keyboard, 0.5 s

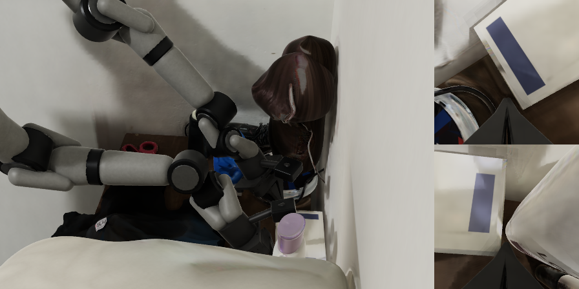R 105 892 839, 63 76 -17, -3 -19 -98, 0. L 128 906 1032, 52 84 -18, -58 19 -79, 0. Camera 934, 0 59 81, 100 0 0

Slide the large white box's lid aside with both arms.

R> d1 f1 w6 L> r2 s9
